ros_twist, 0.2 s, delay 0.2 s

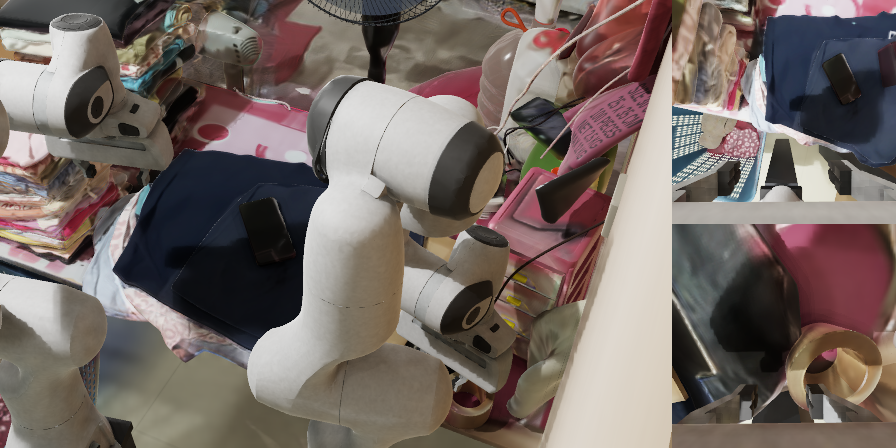R 232 -343 58, -25 12 -96, -47 -88 1, 42. L 326 225 313, -1 -1 -100, 2 -100 1, 78. Camera -580 -341 1228, 68 15 -72, 22 -98 0

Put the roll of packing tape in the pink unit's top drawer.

right_twist: {linear: {x: -0.004, y: 0.001, z: 0.000}, angular: {x: 0.00, y: -0.01, z: -0.02}}
right_gripper: {position: 0.043}
left_twist: {linear: {x: 0.000, y: 0.000, z: 0.000}, angular: {x: 0.00, y: 0.00, z: 0.00}}
left_gripper: {position: 0.078}
